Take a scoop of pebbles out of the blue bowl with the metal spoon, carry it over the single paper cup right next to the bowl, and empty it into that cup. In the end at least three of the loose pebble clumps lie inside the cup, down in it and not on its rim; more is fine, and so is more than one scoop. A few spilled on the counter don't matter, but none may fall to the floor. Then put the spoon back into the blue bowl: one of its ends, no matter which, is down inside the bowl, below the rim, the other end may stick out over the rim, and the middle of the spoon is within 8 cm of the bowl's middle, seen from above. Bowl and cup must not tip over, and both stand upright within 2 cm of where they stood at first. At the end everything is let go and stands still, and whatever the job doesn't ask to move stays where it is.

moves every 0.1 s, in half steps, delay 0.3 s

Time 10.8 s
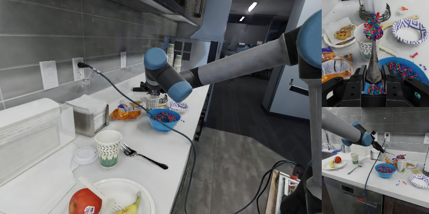C523 R500569456504566575600500495023

R498488513493500502490
R501492506
R502494504
R502494504
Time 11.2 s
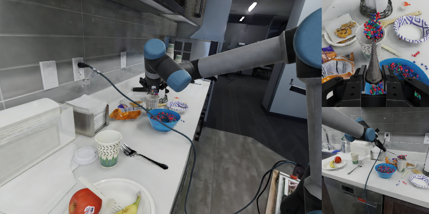C523 R499567459503572570600500495023

R502494504
R500494503
R500496503
hold
hold
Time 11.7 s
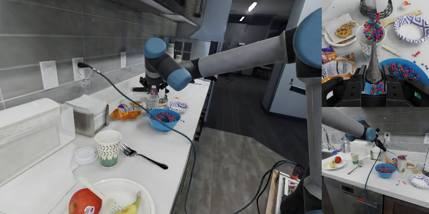C523 R499567459503572569600500495023

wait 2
R502496501498494486490
R502494501496488472490
R502492501493482462490
R502496501491482463490
R500496503488482466490
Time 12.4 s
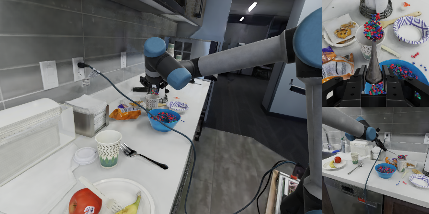C523 R500566460505572569600496497023

R499494504487482465490
R498494506485480466490
R500492507485480466490
R501494508485480466490
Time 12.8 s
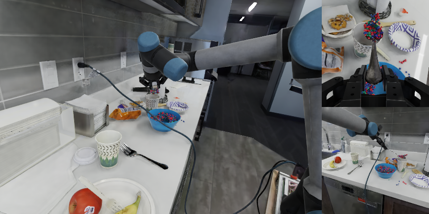C523 R500563461514574566596474509023

R503492510485480466490
R502492511483478467490
R500492513481478468490
R502492514481478468490
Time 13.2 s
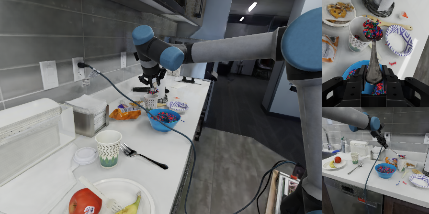C523 R500560462521576561587456524023

R504492515483478470490
R503498510489484482490
R499506504494494491490
R499512502
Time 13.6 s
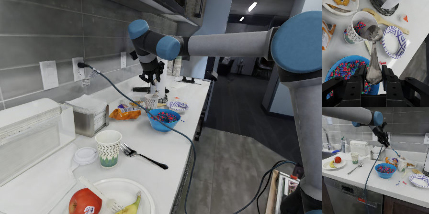C523 R501557464528578557572444541023

R499510502
R500510500
R500510500
R498506499
